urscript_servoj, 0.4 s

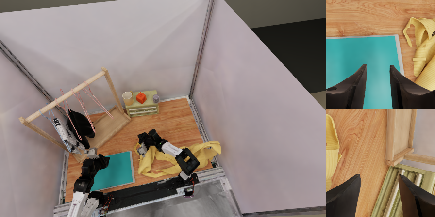R joints 31 88 47 8 -31 -94, 349 -39 135, 36 80 -48, 43 32 85, 50. L joints -19 37 41 -34 2 -23, 227 206 202, 81 -30 -51, -13 -93 35, 28. Camera -198 -96 1334, 54 -12 -83, -22 -98 0
servoj([0.5393, 1.5425, 0.8210, 0.1321, -0.5353, -1.6322]) # right
rq_move(109) # right
servoj([-0.3289, 0.6537, 0.7143, -0.5864, 0.0271, -0.4027]) # left
rq_move(173) # left

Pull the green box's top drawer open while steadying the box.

servoj([0.4510, 1.4717, 0.7815, 0.1668, -0.5239, -1.3985]) # right
servoj([-0.4003, 0.8669, 0.5349, -0.0044, 0.0414, -0.6508]) # left
rq_move(177) # left
